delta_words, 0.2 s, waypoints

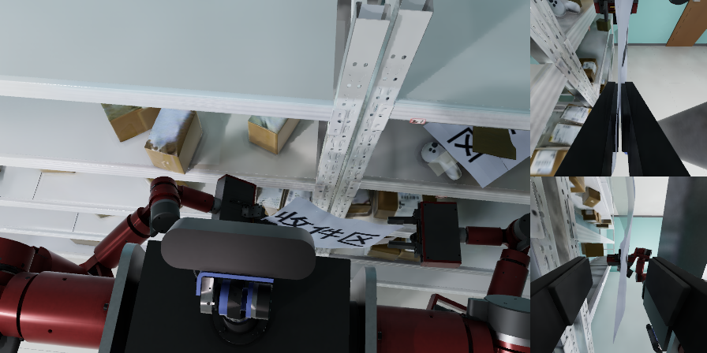R 308 1094 361, -99 14 9, -9 0 -100, 50. L 13 1080 378, 83 55 -9, -10 -1 -99, 2. Camera 1127, 0 91 42, 100 0 0

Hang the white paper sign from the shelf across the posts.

R left 8 tipaway 0 open 1 L right 0 tipaway 0 close 2
